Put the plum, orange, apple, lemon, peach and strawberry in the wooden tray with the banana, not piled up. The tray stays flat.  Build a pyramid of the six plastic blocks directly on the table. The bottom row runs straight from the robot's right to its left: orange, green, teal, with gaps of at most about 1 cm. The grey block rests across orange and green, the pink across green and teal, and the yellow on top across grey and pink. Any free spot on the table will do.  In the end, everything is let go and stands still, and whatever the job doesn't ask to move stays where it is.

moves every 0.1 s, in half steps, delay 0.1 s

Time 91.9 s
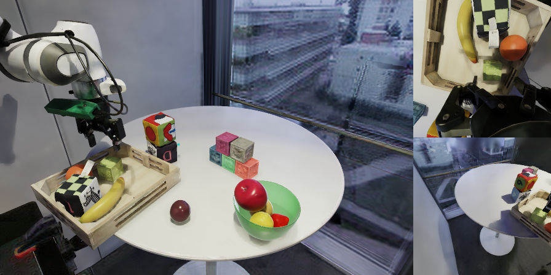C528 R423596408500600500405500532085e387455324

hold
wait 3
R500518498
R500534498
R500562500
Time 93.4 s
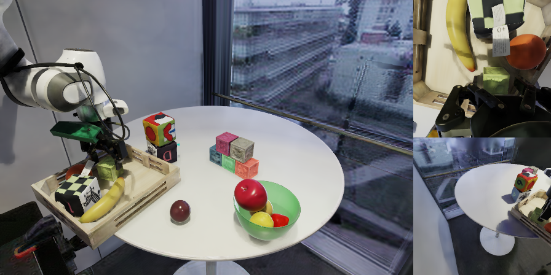C528 R422612406499600500405499533085e392459336

R506510513
R506510513
R504510513
R505510511
R503510508
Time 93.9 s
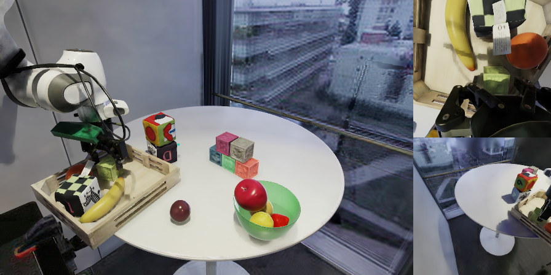C528 R423612407500600500405499533085e393460336

R503506504
R502504502
hold
hold
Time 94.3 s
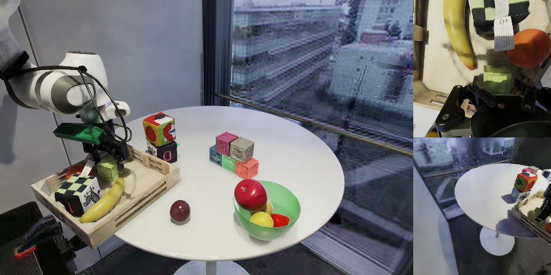C528 R423613408499600500405499533085e393461338

hold
hold
hold
hold
hold
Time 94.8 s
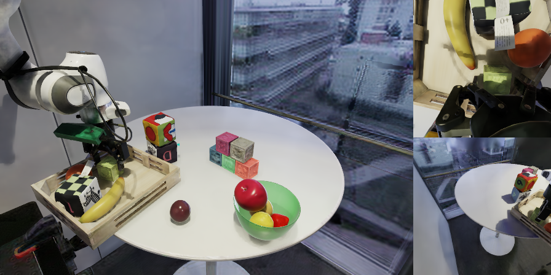C528 R423613408500600500405500532085e393461338

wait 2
R500496498500502500460
R500496498500502500460
R500496498500502500460
R500496498500500500460
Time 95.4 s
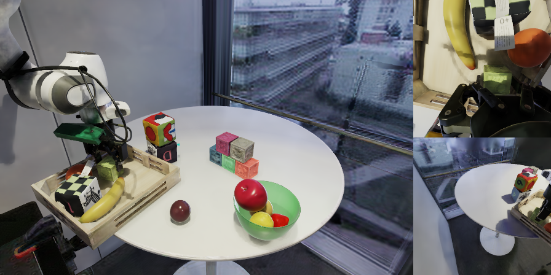C528 R423613408500600500405500533068e393461338

R498496498500500500460
R498498498500500500460
R499500496498500500460
R499502496498500500460
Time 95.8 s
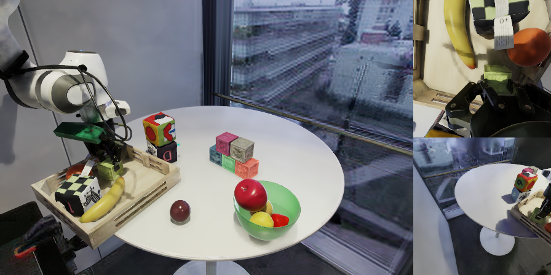C528 R423613408500600501406500533046e393460338

R499502496498500500460
R499502496
R497502496
R499502496
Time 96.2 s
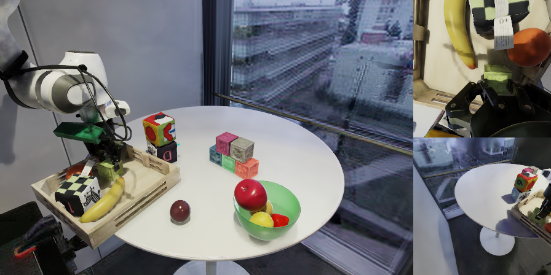C528 R423613408500600500406500533046e393460337

hold
R500484496
R501466494
R518428484500504500490
R537394476500508500490
R573364463502512500490
R600346454502516500490
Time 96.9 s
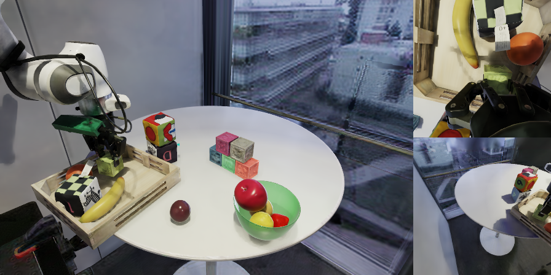C528 R426605406500600499406500535046e391458331

R629348456502518500490
R646358464502518500490
R662380482502518500490
R670398497502518500490
